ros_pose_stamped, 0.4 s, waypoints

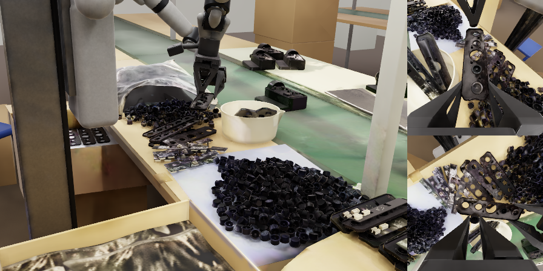R 296 25 170, -12 7 -99, 43 90 2, 19. L 361 126 112, -46 -64 -62, -82 57 3, 49. Camera -252 -1097 493, 42 84 -35, 90 -44 2
right_pose: {position: {x: 0.2964, y: 0.0248, z: 0.1701}, orientation: {x: -0.217, y: -0.974, z: -0.023, w: 0.068}}
right_gripper: {position: 0.0195}
left_pose: {position: {x: 0.3607, y: 0.1262, z: 0.1117}, orientation: {x: 0.420, y: -0.795, z: 0.192, w: 0.394}}
left_gripper: {position: 0.0486}

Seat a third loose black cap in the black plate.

right_pose: {position: {x: 0.2885, y: 0.0449, z: 0.1466}, orientation: {x: -0.211, y: -0.974, z: -0.018, w: 0.078}}
right_gripper: {position: 0.0060}
left_gripper: {position: 0.0306}
